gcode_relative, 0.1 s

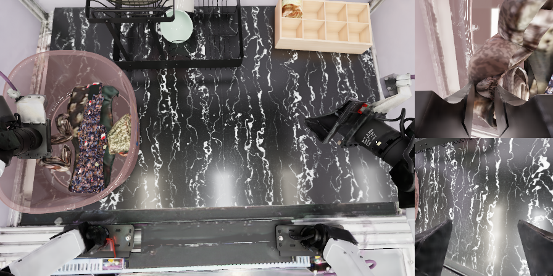R 299 -270 207, 72 42 -56, 12 -86 -49, 87. L 248 454 74, 28 26 -93, 6 -97 -25, 22. Camera 155 8 718, 19 -2 -98, 0 -100 2

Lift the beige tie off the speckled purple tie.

T2 G91 G1 X-0.5 Y0.2 Z0.0 A-0.1 B0.2 C0.1 S0.0
